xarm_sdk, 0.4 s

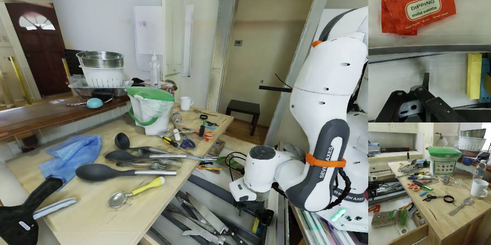R 286 113 -169, -13 -4 -99, -91 40 10, 73. Camera 473 542 440, 22 -87 -44, -96 -27 5
arm.set_servo_cartesian([286.0, 112.7, -168.8, 174.1, -4.7, -113.2])
arm.set_gripper_position(702)

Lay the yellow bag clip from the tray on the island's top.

arm.set_servo_cartesian([289.0, 110.4, -182.7, 173.8, -4.6, -113.4])
arm.set_gripper_position(703)
